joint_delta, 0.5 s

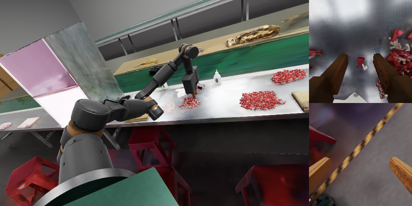R joints 116 -88 73 76 -8 -51 -157, 488 -420 -325, 48 0 -88, -4 -100 -2, 72. L joints -153 -55 109 -79 -41 110 48, 612 640 12, 0 0 -100, -84 -54 0, 29. Base. Head 63 49. Camera 207 42 545, 21 80 -57, 82 -46 -34

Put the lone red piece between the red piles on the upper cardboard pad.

L501500498500499501496473
